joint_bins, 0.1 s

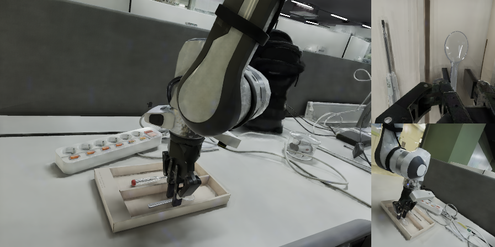R joints 6 26 6 -143 -13 170 -69, 432 113 18, -1 -1 -100, -100 -3 1, 27. Camera 44 357 370, 80 -49 -35, -45 -87 18

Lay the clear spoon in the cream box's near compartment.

128 128 128 128 128 128 128 75
